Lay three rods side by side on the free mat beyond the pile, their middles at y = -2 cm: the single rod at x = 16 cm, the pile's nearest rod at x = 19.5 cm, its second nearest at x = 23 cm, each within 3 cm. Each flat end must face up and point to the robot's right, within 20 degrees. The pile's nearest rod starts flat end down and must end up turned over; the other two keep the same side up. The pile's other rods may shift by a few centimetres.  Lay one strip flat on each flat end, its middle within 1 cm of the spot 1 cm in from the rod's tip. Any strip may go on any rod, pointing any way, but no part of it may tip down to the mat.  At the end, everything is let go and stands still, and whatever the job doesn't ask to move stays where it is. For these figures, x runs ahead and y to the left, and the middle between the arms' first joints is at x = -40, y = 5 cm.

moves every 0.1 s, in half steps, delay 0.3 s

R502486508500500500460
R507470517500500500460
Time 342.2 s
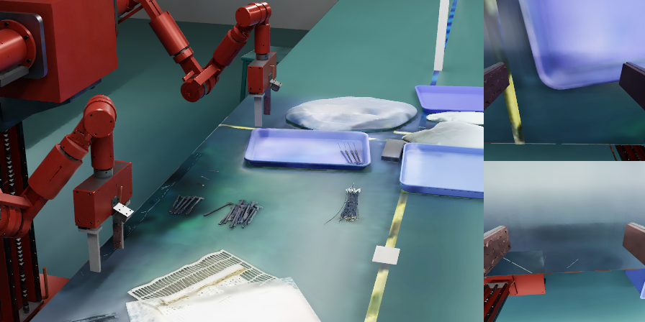C522 R434693601498600497470497405094e394663585 L517688792502600499473500404094e476662807

R522460537500486500460
R518474530500486500474e538478501
R505490511499496498488e510486491
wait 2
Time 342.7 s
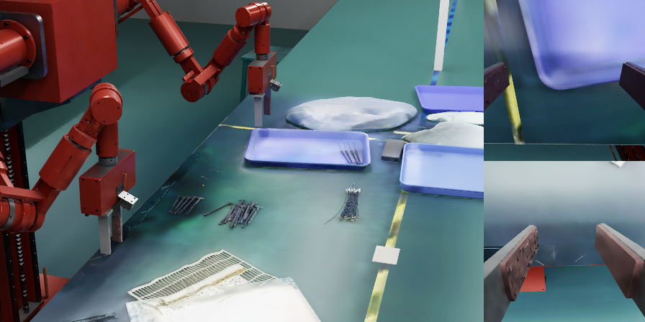C522 R436688605498600498474497404043e399661586 L517688792502600499473500404094e476662807

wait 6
R514496506
R529490512
R548486533500484500500
R561484550500470500500e559464515
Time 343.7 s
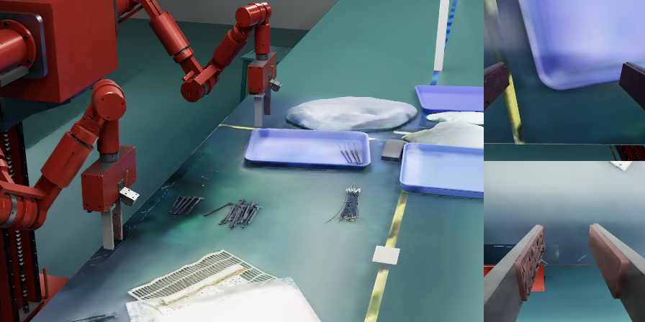C522 R437687606498600497475497403036e401659586 L517688792502600499473500404094e476662807

R569486567500462500500e564462524
R570490577502456499500
R568496586502456499500
R565502589500456500500
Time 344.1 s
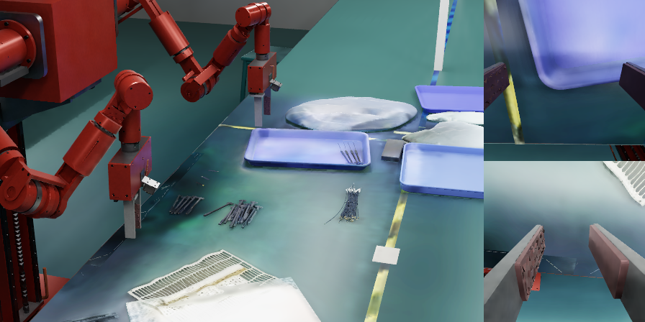C522 R448684614498600497490497401036e411654590 L517688792502600499473500404094e476662807

R561506590502456499500
R559508589502456499500
R559514589500456500500
R559518591500456500500e535490586
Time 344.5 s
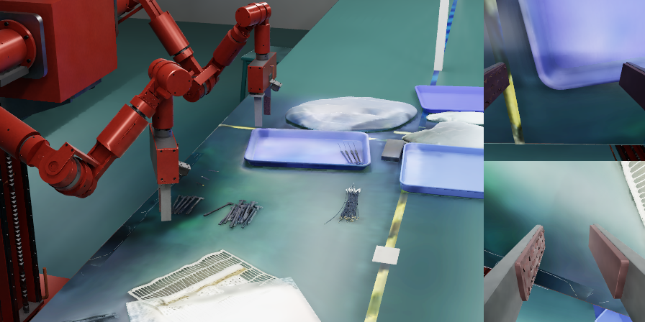C522 R461684630498600498519498402036e423649599 L517688792502600499473500404094e476662807

R559522589502458499500e528494590
R555528590502458499500
R551528578502462499500
R546530567500468500500
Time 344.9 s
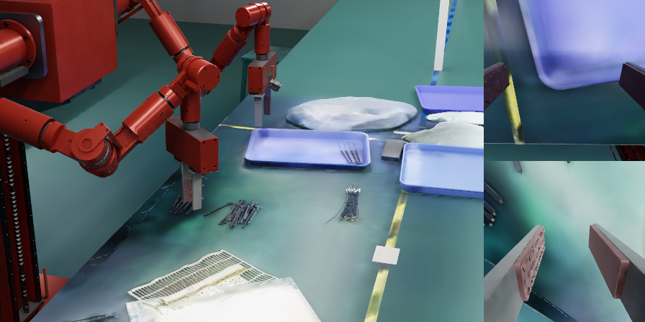C522 R475688652499600499555500416036e432644616 L517688792502600499473500404094e476662807

R539528553500482500500
R532526542
R521520527
R514514517
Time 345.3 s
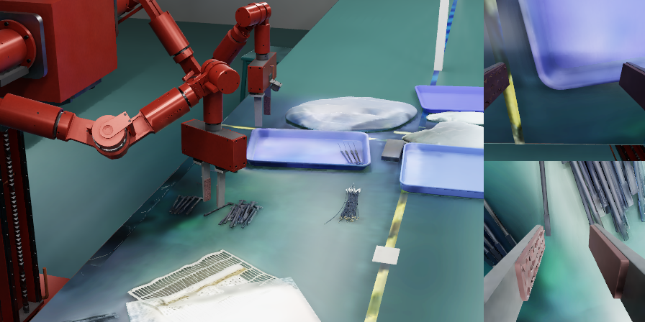C522 R486694667499600499574500433036e436642632 L517688792502600499473500404094e476662807

R507506508
hold
hold
hold
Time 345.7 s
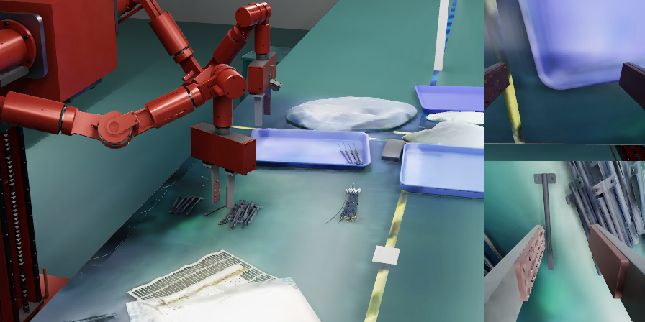C522 R490698672499600500575500434036e436641641 L517688792502600499473500404094e476662807

R501502502500500500479
R499502503500500500479
R496502501500500500493
R496504501
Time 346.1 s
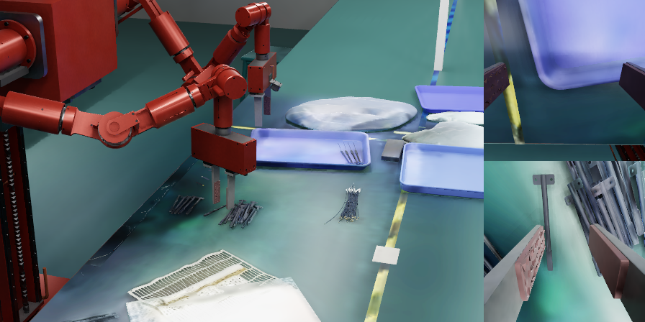C522 R491698673499600500575500434029e436641641 L517688792502600499473500404094e476662807

R497504503
R497504503
R497504503
R496502501
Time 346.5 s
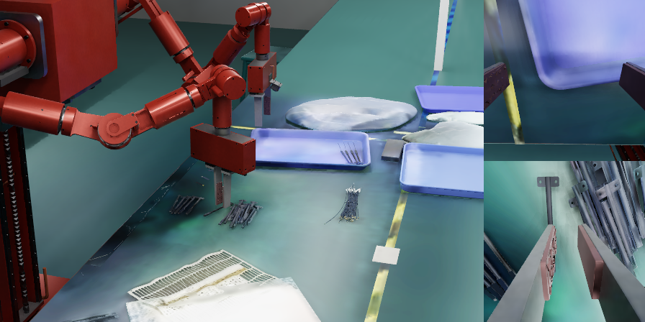C522 R490699673499600500575500434017e435642642 L517688792502600499473500404094e476662807

R498502501
R499504503e493510511
R497504503e493510513
R495502504
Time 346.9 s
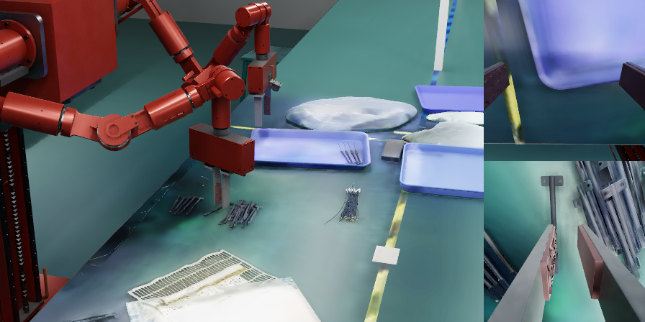C522 R490699674499600500575500434017e435642642 L517688792502600499473500404094e476662807

R496502501500502500500
R499504503
R497504503
R497502503
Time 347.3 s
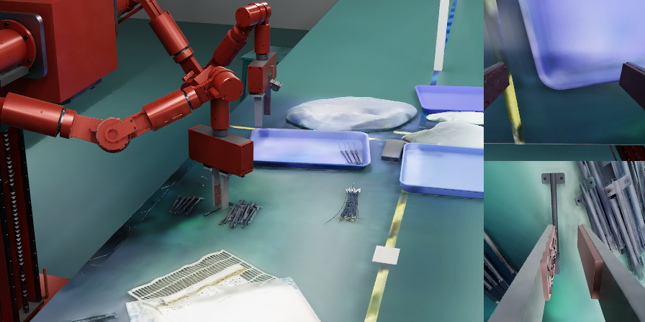C522 R489700674499600500575500434017e434644643 L517688792502600499473500404094e476662807

R496504501
R496504501
R496504501
R497504503
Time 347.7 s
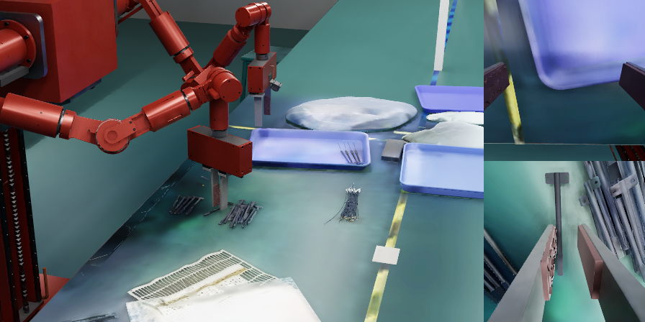C522 R488701675500600500575500433017e434644643 L517688792502600499473500404094e476662807

R499502503
R498502501
R498504501
R498504501
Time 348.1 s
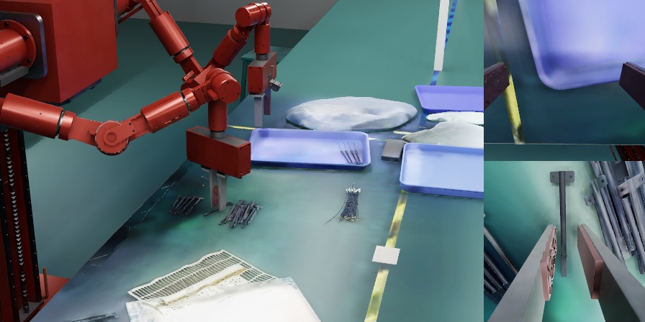C522 R488701675499600500575500433017e433645644 L517688792502600499473500404094e476662807

R498504501
R498506501
R499506503
R499504503
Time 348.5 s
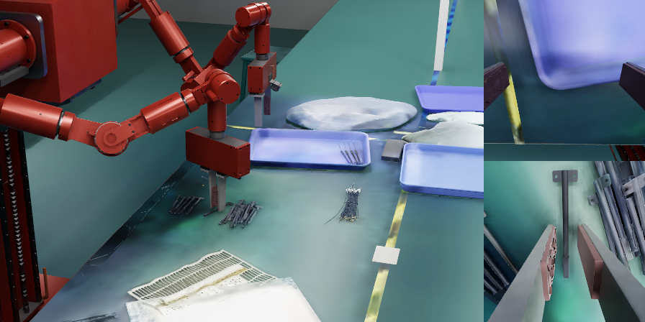C522 R487702675499600500575500434017e433646644 L517688792502600499473500404094e476662807

R498504501
R500504500
R500506500
R500504500
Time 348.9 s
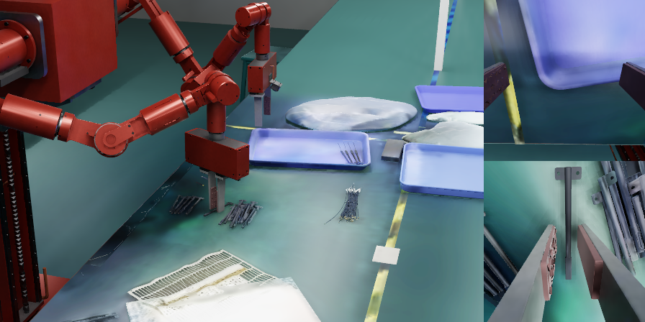C522 R487703675499600500575501433017e432646644 L517688792502600499473500404094e476662807

R500504500
R500500500
hold
hold
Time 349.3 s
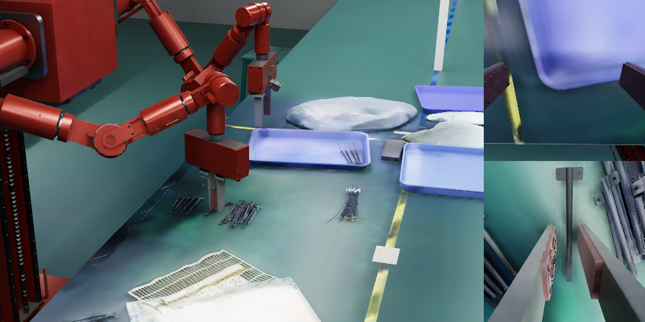C522 R487703676499600500575500434017e432647644 L517688792502600499473500404094e476662807

hold
hold
R500504500
R500504500500500500484
R500502500500500500484
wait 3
R500492500
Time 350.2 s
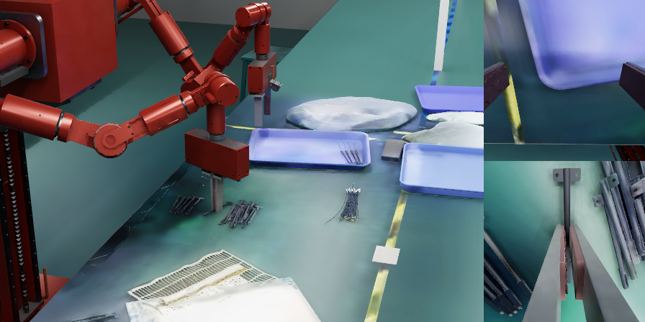C522 R487703676500600500575500434003e432647644 L517688792502600499473500404094e476662807

R502482499
R515468495
R529460493
R549466489495484491498
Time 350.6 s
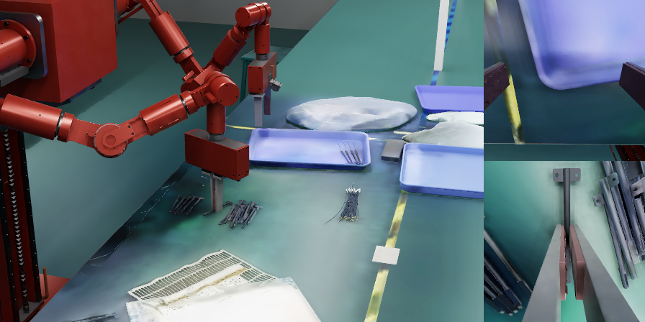C522 R487703675500600500575500433003e433646644 L517688792502600499473500404094e476662807

R565472486490470482498
R569484485490470482498
R569496485492470481498
R567510486492470481498
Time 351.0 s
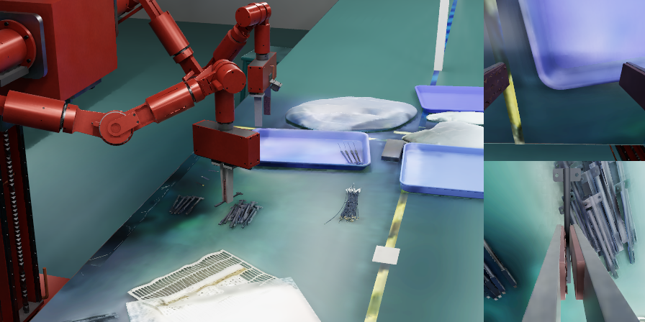C522 R495696673504600497580495440003e435640646 L517688792502600499473500404094e476662807

R566518484490472482498
R551524489492478488498
R537532493495484491498
R522528495498492494498
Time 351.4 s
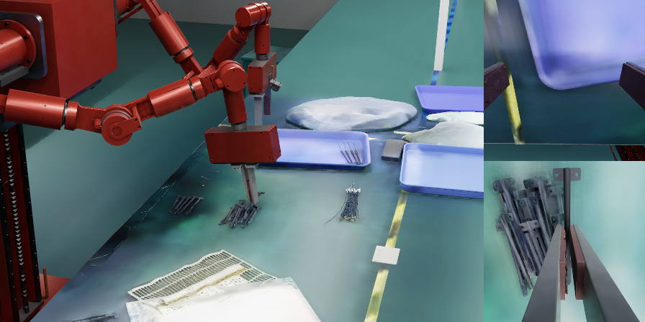C522 R510696669519598493590479461003e435638651 L517688792502600499473500404094e476662807

R508522498
R502514499
R500508500
hold
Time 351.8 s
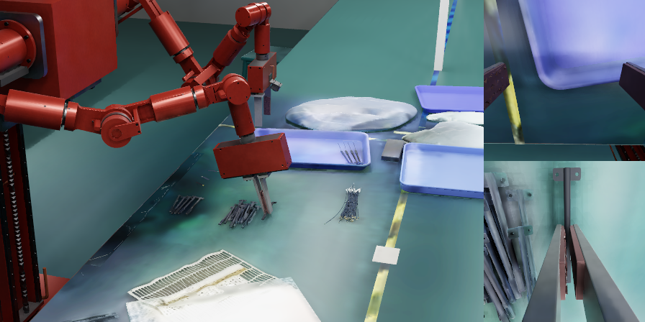C522 R517701668526596492592473471003e435638651 L517688792502600499473500404094e476662807

hold
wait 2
R500498500500500500514
R501498502500500500510
R500492500
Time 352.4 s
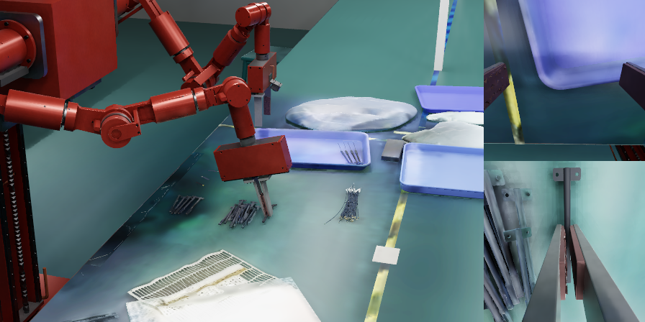C522 R517703668526596492592473471003e435638651 L517688792502600499473500404094e476662807

R496484499
R487474493502500506500
R482466489503500510500
R466466479504500511487
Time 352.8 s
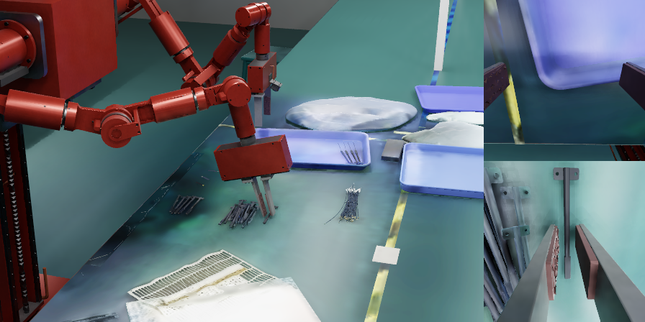C522 R517702668526596492592473471013e435638651 L517688792502600499473500404094e476662807

R451468469505502515487
R436478461506502519500
R428486455506500521500
R433500458506500519500
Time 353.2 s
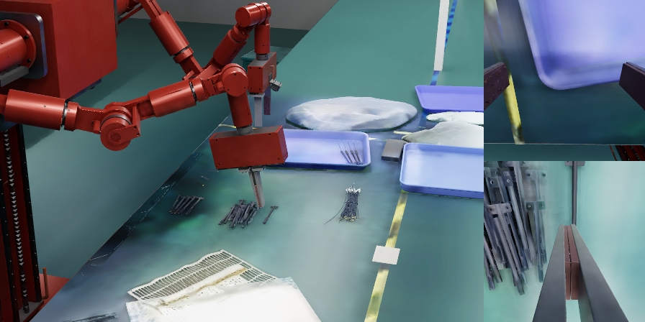C522 R511695665519598494594480471000e435638650 L517688792502600499473500404094e476662807

R440512462505502515500
R454520472504502511500
R467526481502500508500e489528470
R482524489e492522475
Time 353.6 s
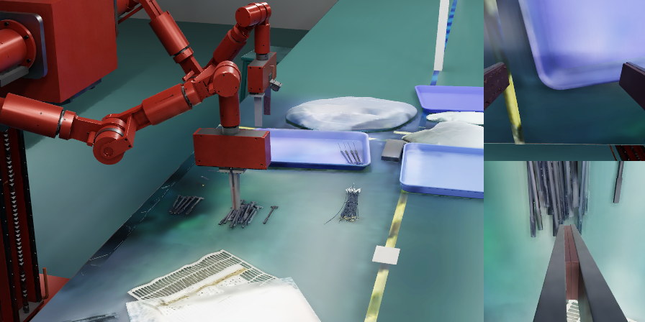C522 R498692657506600498595494470000e434642645 L517688792502600499473500404094e476662807

R492522494
R497512499
hold
hold
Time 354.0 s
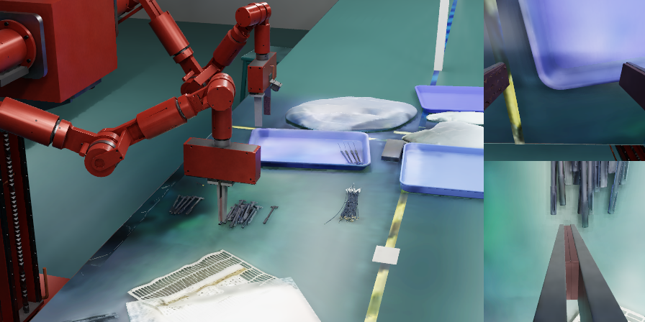C522 R490698652499600500595501470000e431648640 L517688792502600499473500404094e476662807

hold
R502512499
R504522499
R502520499
R502514499
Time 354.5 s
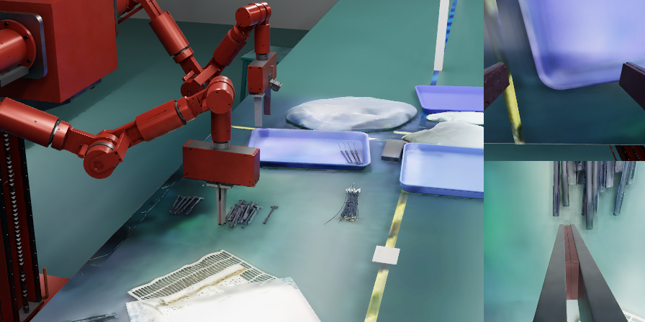C522 R490699652499600500595501470000e431649640 L517688792502600499473500404094e476662807

R500508500
R500506500
hold
hold
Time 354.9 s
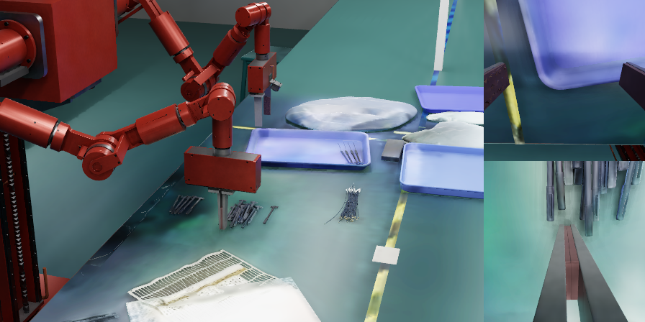C522 R491702652500600500595500470000e430650640 L517688792502600499473500404094e476662807

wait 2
R501500502
R501500504
R503500510
R505500515
R504500511
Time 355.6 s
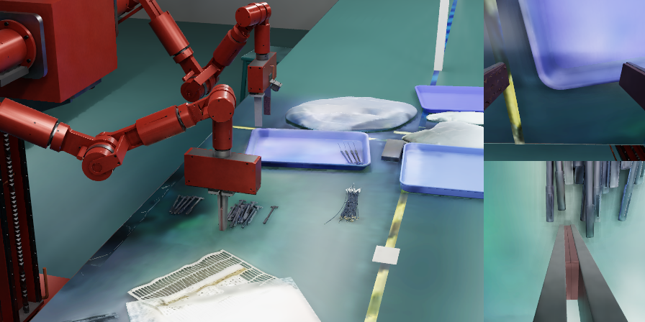C522 R491703652499600500595501469000e430650640 L517688792502600499473500404094e476662807

R501500504
R497500503500500500514
R493500504500500500512
R495500504
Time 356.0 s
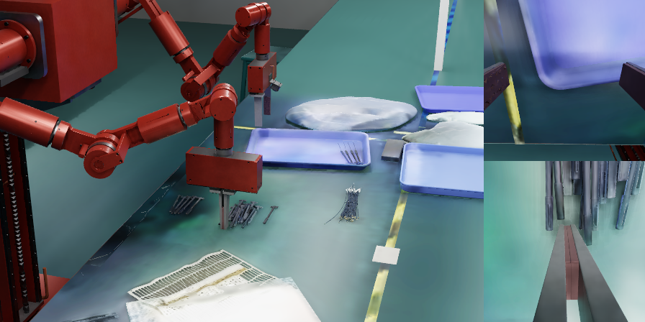C522 R491703653499600500595500469000e430649641 L517688792502600499473500404094e476662807

Re503498489
R504500511500496500500e506494492
R507500517500490500500
R505500515500492500500
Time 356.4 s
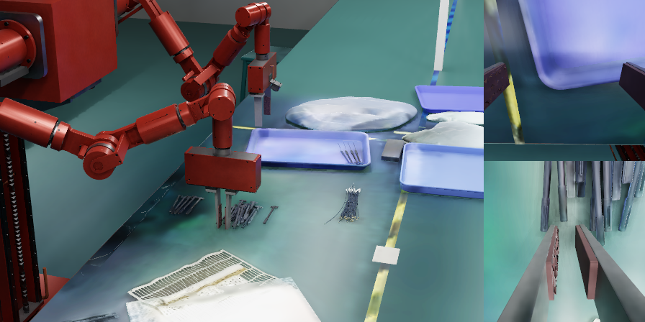C522 R491703654500600500595500470013e430650641 L517688792502600499473500404094e476662807

R504500513
R502500508
R501500504
hold
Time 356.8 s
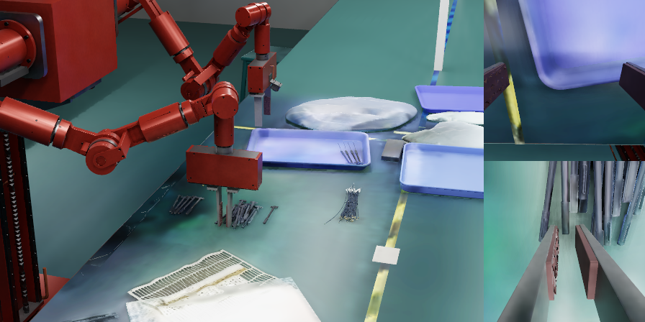C522 R492703657499600500596500473013e431648641 L517688792502600499473500404094e476662807

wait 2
R501502502
R501502502500500500487
R501502502500500500487
hold
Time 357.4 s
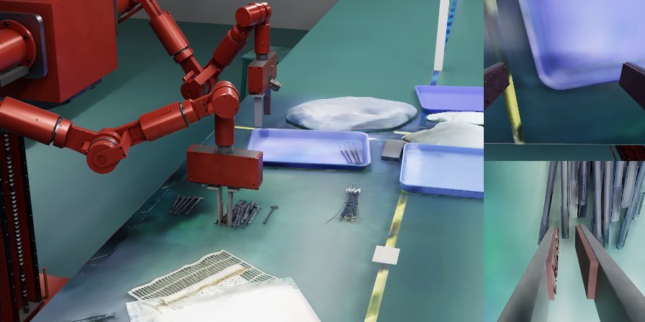C522 R492703657499600500596500473013e431648641 L517688792502600499473500404094e476662807

hold
hold
R498498501500494500497
R498498501500488500497
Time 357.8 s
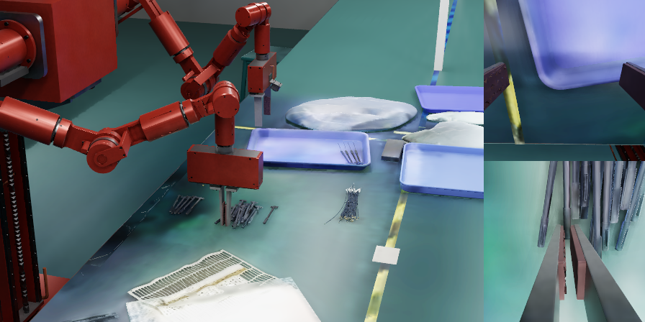C522 R492703657500600500596500473004e431648641 L517688792502600499473500404094e476662807

R496496501500486500497
R496494501500484500497
R498486501500490500497
R500476500
R510464499
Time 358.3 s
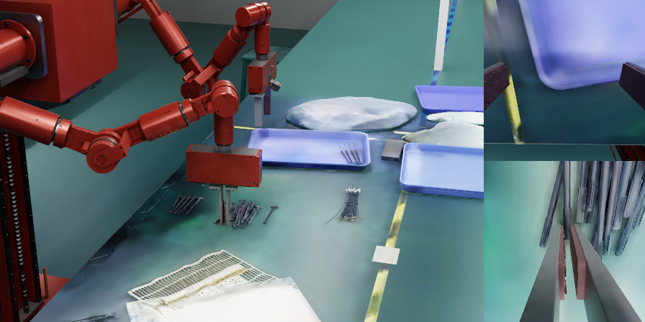C522 R492703658500600500598500481004e431648641 L517688792502600499473500404094e476662807

R522454495
R546454492500504492497e526456488
R565460488497508482497
R583474483495510476497
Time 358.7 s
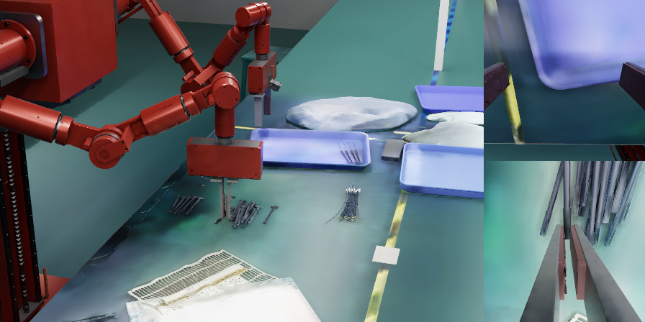C522 R492698658500600500599500485004e433646641 L517688792502600499473500404094e476662807

R595488481494512473497
R590506485494510473497
R586518486494510475497
R571528486494510479497
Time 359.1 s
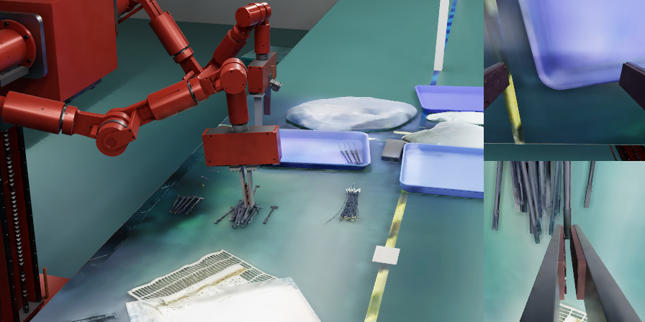C522 R508690654514599497597486479004e436637643 L517688792502600499473500404094e476662807

R555534489495508483497
R538536495498504488497
R524536495498502494497
R511530496
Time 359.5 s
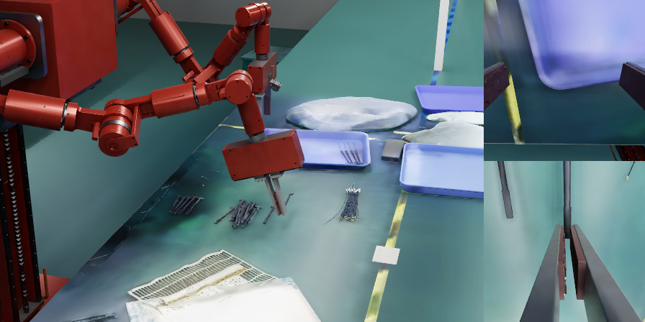C522 R525695651531595491591467474004e436635648 L517688792502600499473500404094e476662807

R504522499
R502512499
R500506500
hold
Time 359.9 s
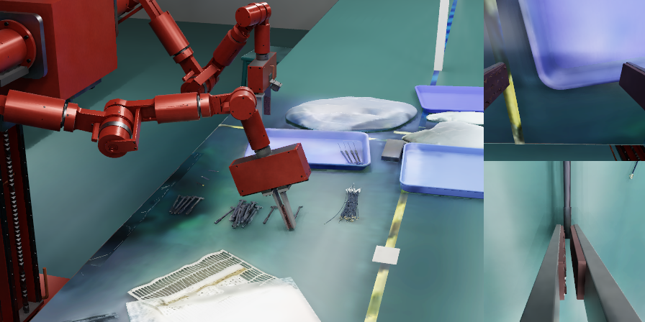C522 R530702651535593489589463473004e436635648 L517688792502600499473500404094e476662807

hold
hold
hold
R501500502500502500514
